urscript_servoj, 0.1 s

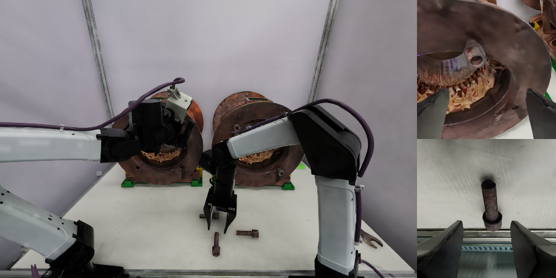R joints 51 104 72 -58 -8 55, 155 -36 52, -9 10 -99, -9 -99 -9, 45. L joints -52 62 48 12 -43 23, 308 122 311, 99 -15 -2, -14 -90 -41, 73. Camera -238 -42 500, 93 8 -37, 9 -100 0
servoj([0.8884, 1.8151, 1.2599, -1.0144, -0.1370, 0.9660]) # right
rq_move(126) # right
servoj([-0.8999, 1.0753, 0.8313, 0.2089, -0.7498, 0.3960]) # left
rq_move(44) # left

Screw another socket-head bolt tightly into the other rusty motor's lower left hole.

servoj([0.9111, 1.9538, 1.4044, -1.1422, -0.1164, 0.8895]) # right
rq_move(129) # right
servoj([-0.7384, 0.8901, 0.7569, -0.0625, -0.1860, -0.0184]) # left
rq_move(41) # left
